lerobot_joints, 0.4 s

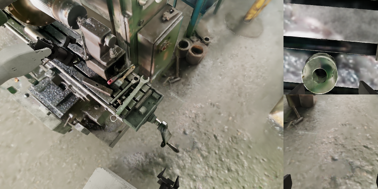R joints 23 -4 -1 82 -3 9 0, 440 -264 -368, 93 -3 -37, -3 -100 2, 89. L joints 85 76 -95 -88 103 54 -15, 647 525 49, 42 -2 -91, -5 -100 0, 55. Torso joints -243. Base. Camera 383 -69 820, 33 20 -92, 52 -86 0
{"right_j1.pos": 22.9, "right_j2.pos": -3.6, "right_j3.pos": -1.3, "right_j4.pos": 82.3, "right_j5.pos": -3.2, "right_j6.pos": 8.9, "right_j7.pos": -0.1, "right_grip.pos": 99, "left_j1.pos": 84.6, "left_j2.pos": 76.2, "left_j3.pos": -95.0, "left_j4.pos": -88.0, "left_j5.pos": 102.8, "left_j6.pos": 53.8, "left_j7.pos": -15.4, "left_grip.pos": 61, "t1.pos": -242.9, "forward.pos": 0.0, "left.pos": 0.0, "turn_left.pos": 0.0}

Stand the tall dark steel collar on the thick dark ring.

{"right_j1.pos": 22.9, "right_j2.pos": -3.6, "right_j3.pos": -1.3, "right_j4.pos": 82.3, "right_j5.pos": -3.2, "right_j6.pos": 8.9, "right_j7.pos": -0.1, "right_grip.pos": 99, "left_j1.pos": 85.4, "left_j2.pos": 82.3, "left_j3.pos": -95.0, "left_j4.pos": -99.4, "left_j5.pos": 106.9, "left_j6.pos": 50.7, "left_j7.pos": -22.1, "left_grip.pos": 62, "t1.pos": -242.9, "forward.pos": 0.0, "left.pos": 0.0, "turn_left.pos": 0.0}
